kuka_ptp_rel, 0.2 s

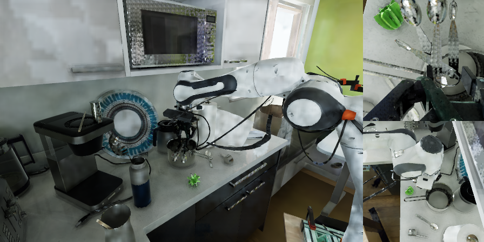R joints -8 26 -12 -80 10 107 73, 668 -197 166, 3 6 -100, 99 -10 2, 43. Camera 331 525 586, 41 -84 -36, -90 -43 -1

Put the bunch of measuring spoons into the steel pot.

PTP_REL {A1 -0.27, A2 0.64, A3 -1.45, A4 2.18, A5 -0.33, A6 0.28, A7 3.64}
GRIP(3.8)
